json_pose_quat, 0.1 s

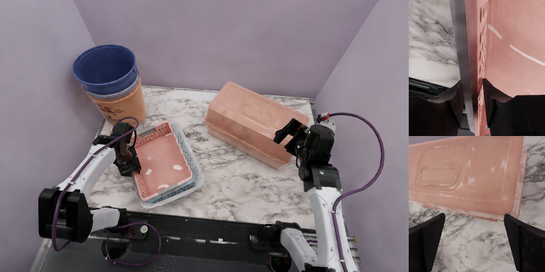R 306 -300 275, 89 -7 -45, -26 -89 -37, 90. L 205 284 94, 19 3 -98, 48 -88 7, 29. Camera -137 -14 939, 54 3 -84, 8 -100 2
{"right": {"position": [0.306, -0.300, 0.275], "rotation": [0.091, -0.826, 0.211, -0.515], "gripper": 0.090}, "left": {"position": [0.205, 0.284, 0.094], "rotation": [0.010, 0.963, 0.249, 0.098], "gripper": 0.029}}

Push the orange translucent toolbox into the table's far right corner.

{"right": {"position": [0.306, -0.301, 0.275]}, "left": {"position": [0.219, 0.291, 0.094], "rotation": [0.007, 0.989, 0.120, 0.089], "gripper": 0.000}}
